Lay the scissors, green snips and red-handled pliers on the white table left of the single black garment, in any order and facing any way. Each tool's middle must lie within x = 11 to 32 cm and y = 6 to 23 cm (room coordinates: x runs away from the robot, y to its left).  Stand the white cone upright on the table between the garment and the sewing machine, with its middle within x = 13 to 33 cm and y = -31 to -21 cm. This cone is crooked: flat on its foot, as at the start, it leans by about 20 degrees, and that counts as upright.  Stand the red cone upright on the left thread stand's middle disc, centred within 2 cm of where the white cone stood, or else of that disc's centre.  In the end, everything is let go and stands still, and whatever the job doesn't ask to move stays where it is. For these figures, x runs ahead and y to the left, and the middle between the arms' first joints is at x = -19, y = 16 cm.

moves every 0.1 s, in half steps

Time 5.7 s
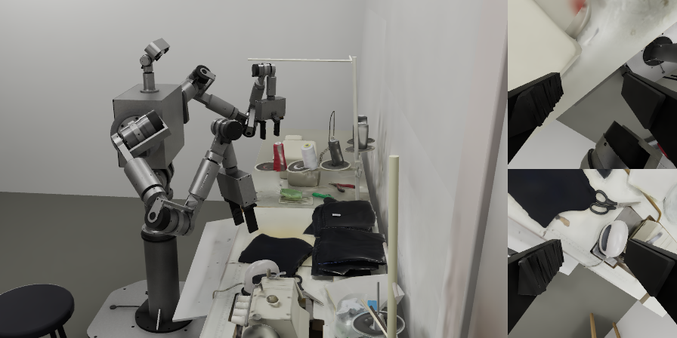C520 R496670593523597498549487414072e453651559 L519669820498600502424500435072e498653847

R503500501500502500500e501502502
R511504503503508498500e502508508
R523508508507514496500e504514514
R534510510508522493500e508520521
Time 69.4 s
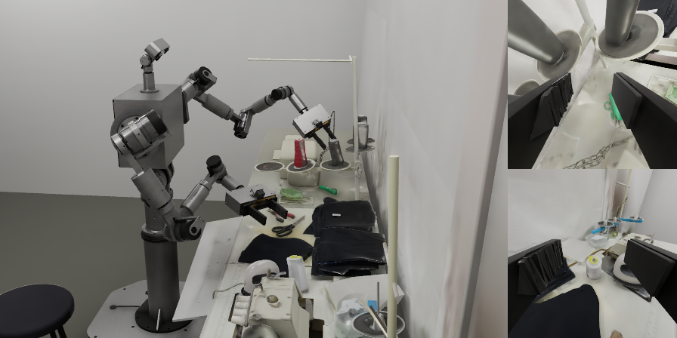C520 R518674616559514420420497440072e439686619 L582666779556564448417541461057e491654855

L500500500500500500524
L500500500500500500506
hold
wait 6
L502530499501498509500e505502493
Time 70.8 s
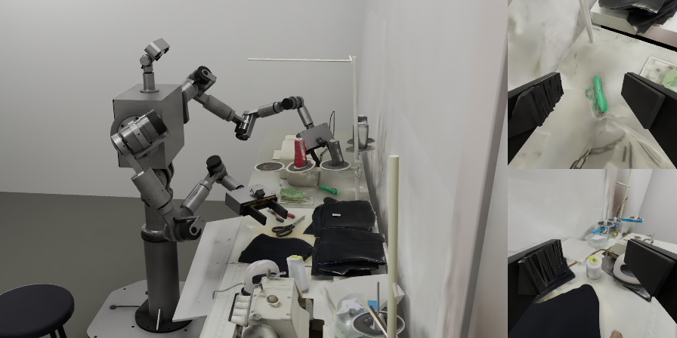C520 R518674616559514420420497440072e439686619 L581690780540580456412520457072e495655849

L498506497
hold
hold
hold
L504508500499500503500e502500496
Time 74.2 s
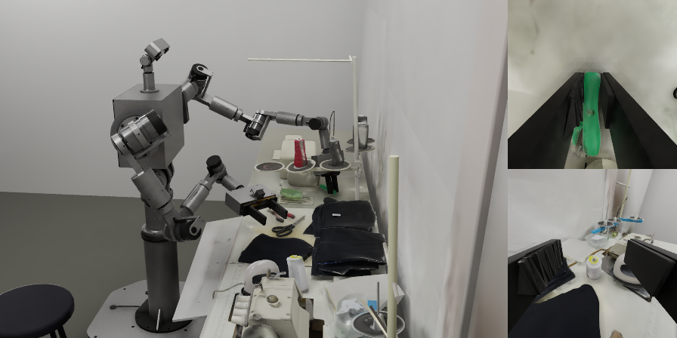C520 R518674616559514420420497440072e439686619 L587718774516595474415500447018e509646821

L499472498
L501472502
L503472501
L502470499
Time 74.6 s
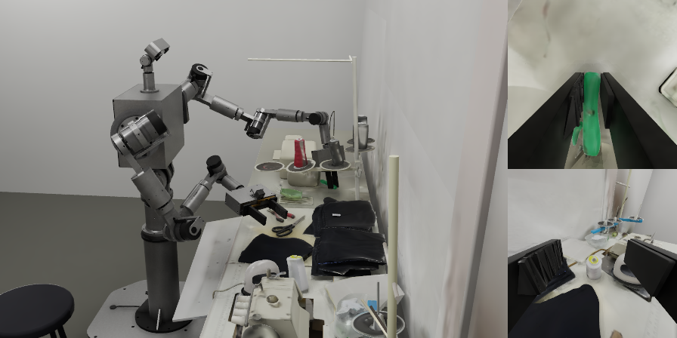C520 R518674616559514420420497440072e439686619 L587712775517595475415501447018e510645822

L502482499
L502494499
hold
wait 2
L503498501497500499490e499502505
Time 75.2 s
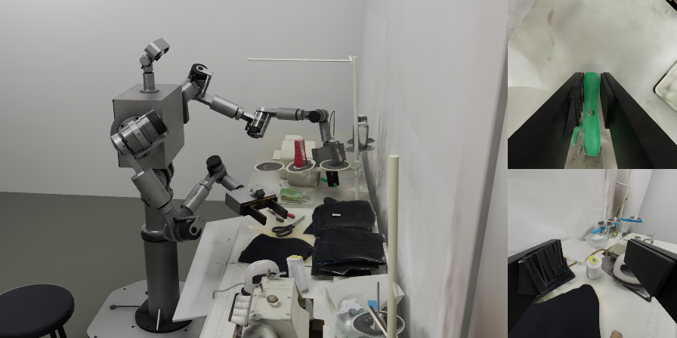C520 R518674616559514420420497440072e439686619 L588710774517595474415500447018e509645825

L510492501492502491490e491512528
L516482504483506480490e478526557
L514470513478508474490e466534580
L508454518476508470490e457532592
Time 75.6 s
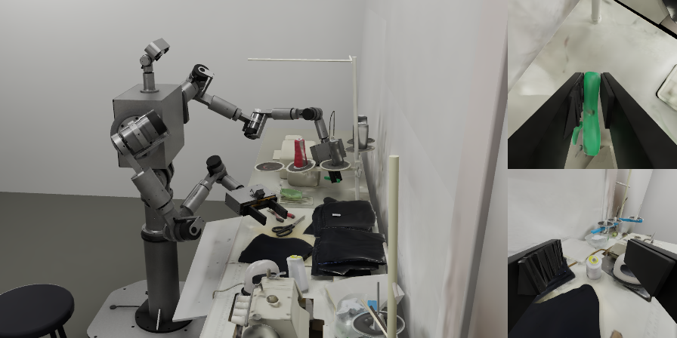C520 R518674616559514420420497440072e439686619 L591704774530587461414507450018e505649834

L498438517475510466490e450526596
L487430517480512465490e446520594
L477430516483510471490e450510580
L476440510487508478490e458504564
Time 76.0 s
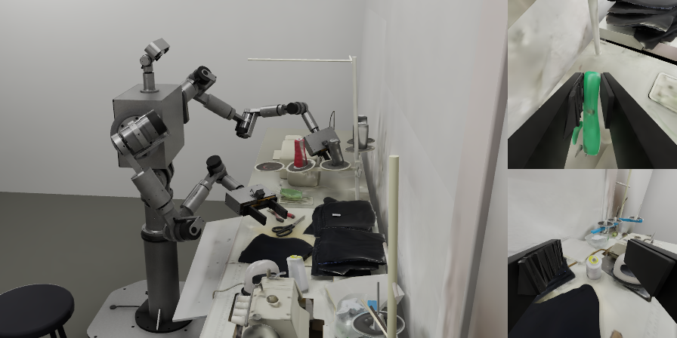C520 R518674616559514420420497440072e439686619 L588689777545571446413521455018e495653852

L482464508492506486490e474502538
L491488505497502495490e488500516
hold
hold
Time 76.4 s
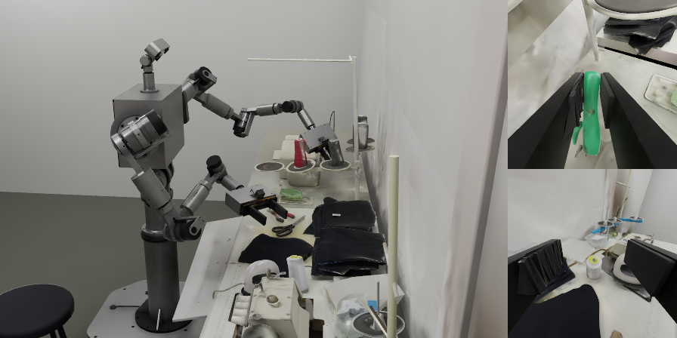C520 R518674616559514420420497440072e439686619 L586686777547567443413523456018e492652856

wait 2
L483484491498502504490e503492505
L437448467493508516490e509476516
L379414450493514527490e513456527
L333404451499518533490e514442536
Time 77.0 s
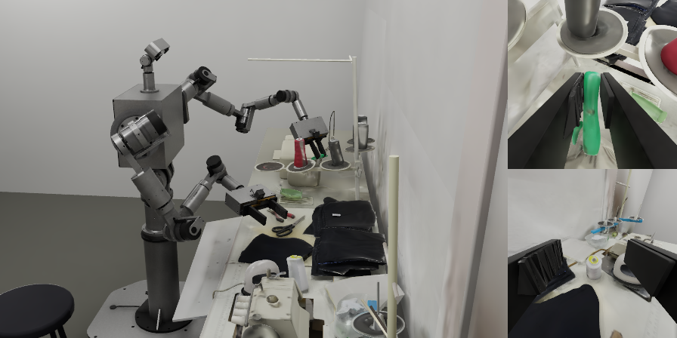C520 R518674616559514420420497440072e439686619 L567674770532572438408507461018e493647860

L311422474507520535490e509440536
L329450500514518529490e505448532
L390474511514512515490e502466520
L459490505506504506490e501486509
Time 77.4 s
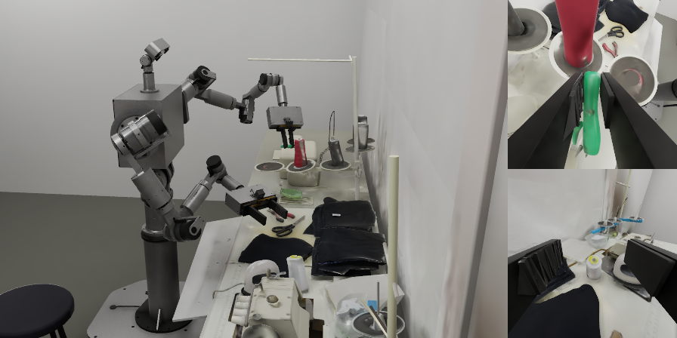C520 R518674616559514420420497440072e439686619 L538665769512580441404493472018e495638865

L494498501
hold
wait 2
L485500467497504502490e511506482
L444498384491512505490e538520434
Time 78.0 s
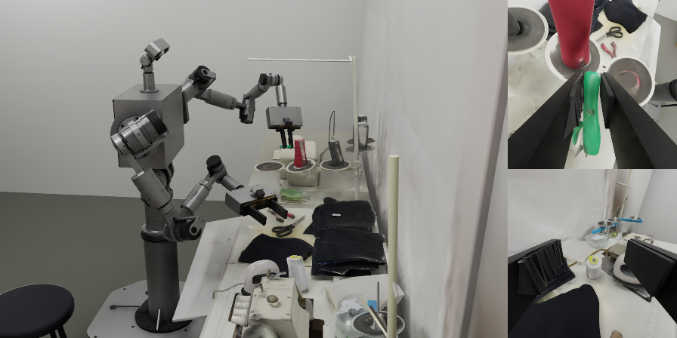C520 R518674616559514420420497440072e439686619 L535665763510580440404491472018e497638861

L390490303487524510490e565526377
L345476273485534511490e572518342
L333472305491534508490e558504346
L377478380495524503490e534494392
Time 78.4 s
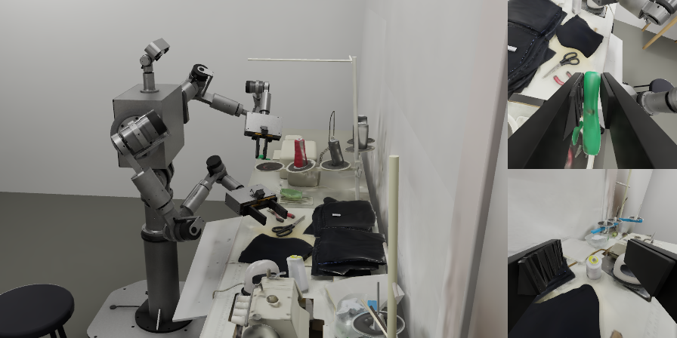C520 R518674616559514420420497440072e439686619 L505661723490574433402482494018e509641835

L448490454497510499490e513496455
L491498492
hold
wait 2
L503524489506496503490e502502483
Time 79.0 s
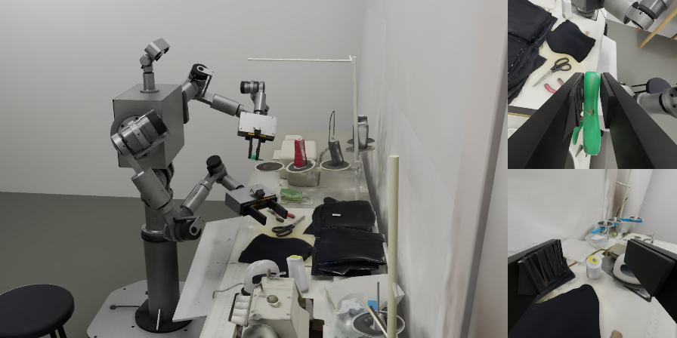C520 R518674616559514420420497440072e439686619 L502661719489574434402482496018e510641828

L508582465522486506490e502514443
L507648445540476505490e496524398
L500684437550472499490e486528369
L497680446549474488490e474524365
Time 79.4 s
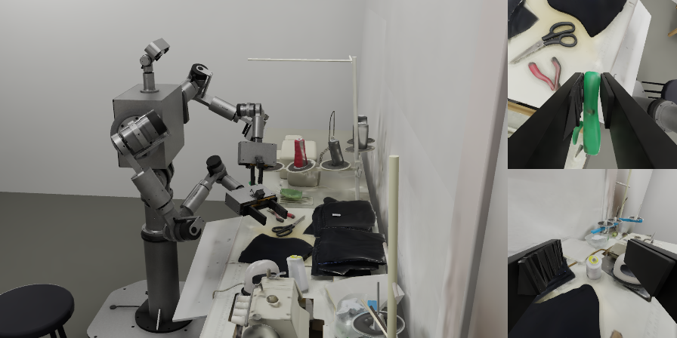C520 R518674616559514420420497440072e439686619 L504692709500590457405486472018e508645810

L496642461539480480490e469518386
L496584477524488481490e476510426
L496530489509496492490e489504469
L498504497
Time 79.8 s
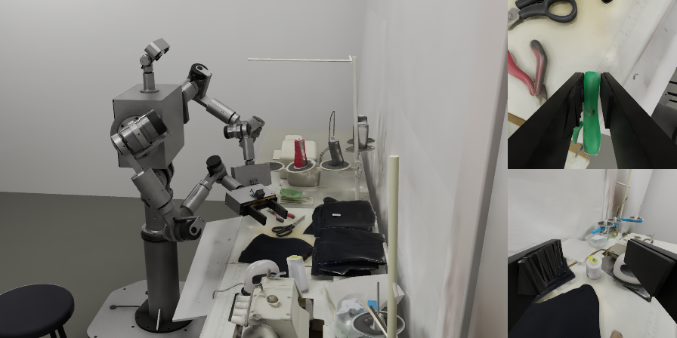C520 R518674616559514420420497440072e439686619 L503707704511595472407500464018e504648795

hold
hold
hold
L500512500
L500522500
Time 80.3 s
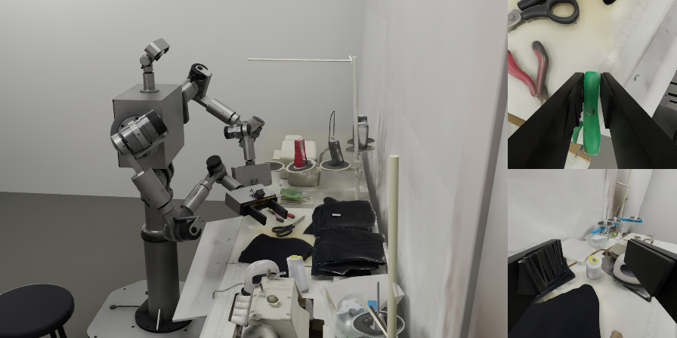C520 R518674616559514420420497440072e439686619 L503709704511595471407500463018e504648795

L499526503
L500516500
L500512500
L500512500
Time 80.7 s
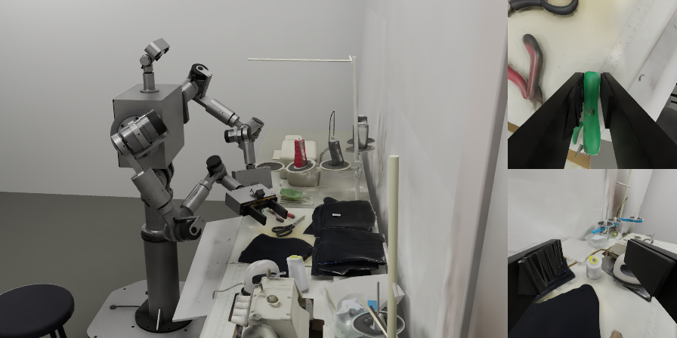C520 R518674616559514420420497440072e439686619 L504712704511595472407500463018e503649796

L498514501
L498514501
L500508500500500500515
L500502500500500500515
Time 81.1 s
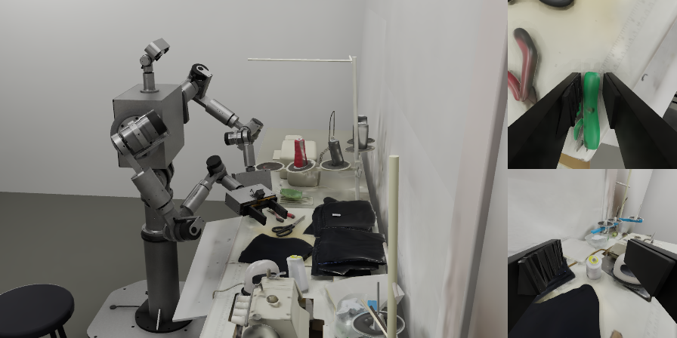C520 R518674616559514420420497440072e439686619 L504714704511595472407500463029e503650796

L500500500500500500507
hold
hold
hold
L500488500
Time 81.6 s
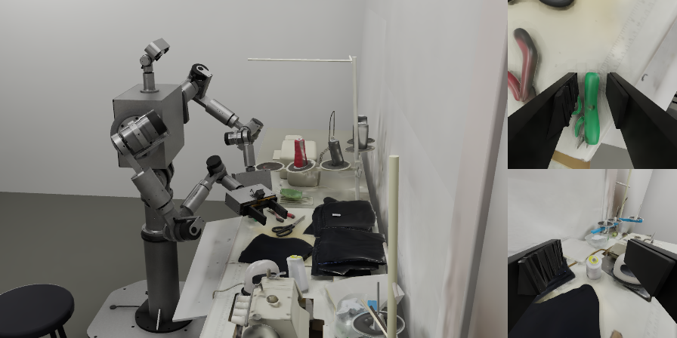C520 R518674616559514420420497440072e439686619 L504714705511595472407500463033e503650796

L500476500
L502472499
L502478499
L500484500498500501519
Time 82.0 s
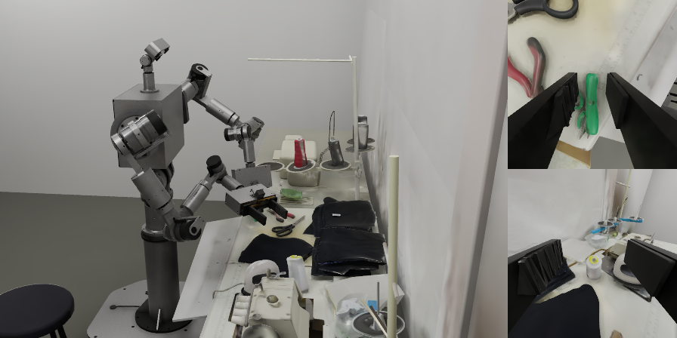C520 R518674616559514420420497440072e439686619 L503709704511595471407500464040e504648795

L500484500500500500519
L500484500500500500524e511484498
L502484499499500498519e510484501
L503492501499500498505
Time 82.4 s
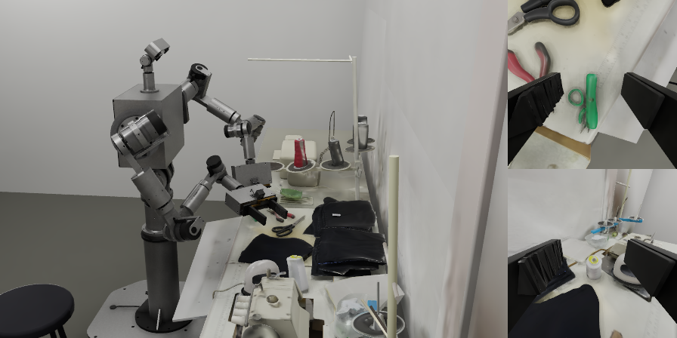C520 R518674616559514420420497440072e439686619 L503706704511595471407500464071e505646795

hold
hold
hold
L501438502498500501500e515472498
L497328511493500500500e540420497
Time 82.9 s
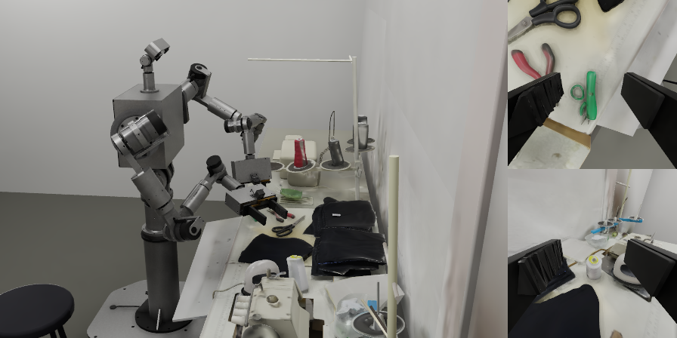C520 R518674616559514420420497440072e439686619 L503696706510595471407499464071e507643795

L496304514489502497500e541408499
L498398508494502497500e521450500
L500478500
hold
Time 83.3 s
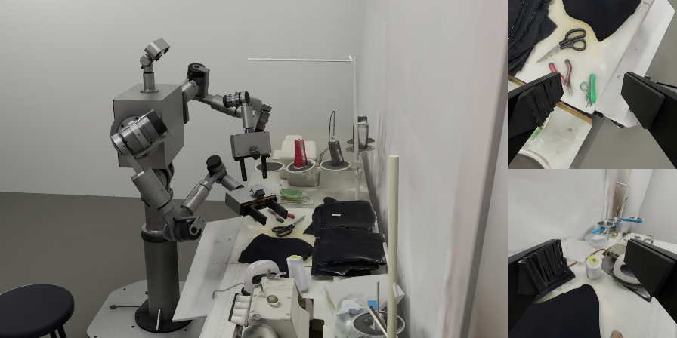C520 R518674616559514420420497440072e439686619 L503677707512594467407499464071e512632795

hold
hold
hold
hold
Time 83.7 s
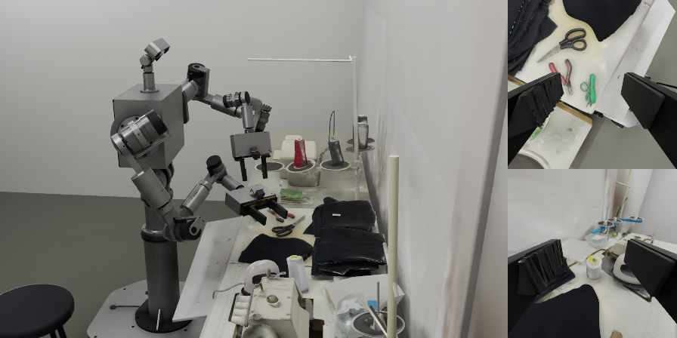C520 R518674616559514420420497440072e439686619 L503677707512594467407499464071e512632795

hold
hold
hold
hold
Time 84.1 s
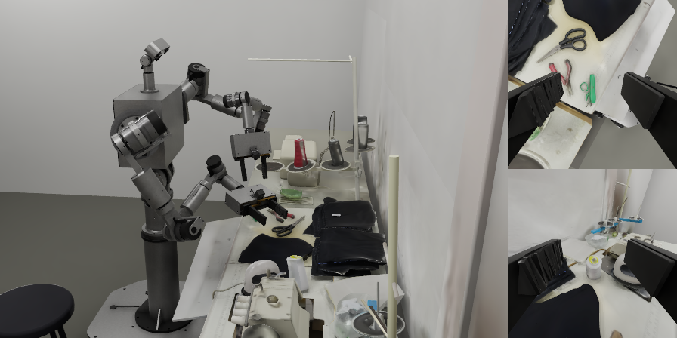C520 R518674616559514420420497440072e439686619 L503677707512594467407499464071e512632795

hold
hold
hold
hold
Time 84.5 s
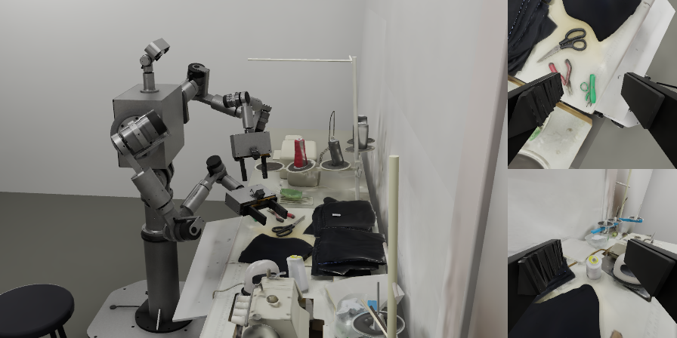C520 R518674616559514420420497440072e439686619 L503677707512594467407499464071e512632795

done
